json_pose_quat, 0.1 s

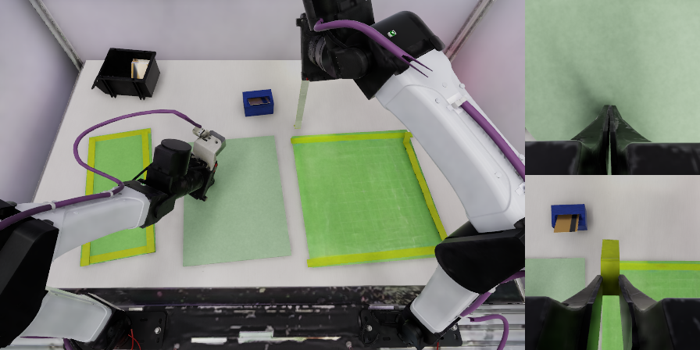R 440 -96 304, 81 3 -58, 7 -100 5, 16. L 339 131 23, 61 -42 -67, -56 -83 0, 0. Camera 3 8 709, 45 -1 -89, -1 -100 1
{"right": {"position": [0.440, -0.096, 0.304], "rotation": [0.007, 0.889, 0.045, 0.456], "gripper": 0.016}, "left": {"position": [0.339, 0.131, 0.023], "rotation": [0.119, 0.874, -0.268, 0.387], "gripper": 0.000}}

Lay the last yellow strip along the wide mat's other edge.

{"right": {"position": [0.443, -0.098, 0.334], "rotation": [-0.017, 0.869, 0.036, 0.493], "gripper": 0.001}, "left": {"position": [0.327, 0.136, 0.008], "rotation": [0.109, 0.888, -0.273, 0.355]}}
